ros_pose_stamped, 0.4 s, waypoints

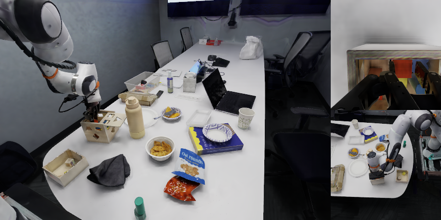R 553 314 113, -4 19 -98, 97 23 0, 35. Camera 27 -412 649, 76 37 -53, 41 -91 -4
pose: {position: {x: 0.5530, y: 0.3135, z: 0.1129}, orientation: {x: -0.619, y: -0.780, z: -0.061, w: 0.074}}
gripper: {position: 0.0350}

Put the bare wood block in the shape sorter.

pose: {position: {x: 0.5347, y: 0.3053, z: 0.1829}, orientation: {x: -0.572, y: -0.816, z: -0.051, w: 0.070}}
gripper: {position: 0.0431}
